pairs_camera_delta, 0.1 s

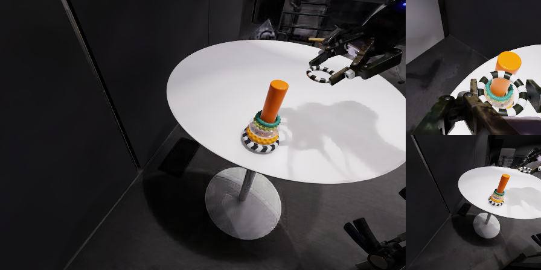R 252 -133 408, -79 54 29, -26 -72 65, 60. Camera 431, 0 -69 -73

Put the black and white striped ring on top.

position x=-42 y=-7 z=+4 rotation rx=-1.2 ry=+0.2 rz=+0.9 grip=-40
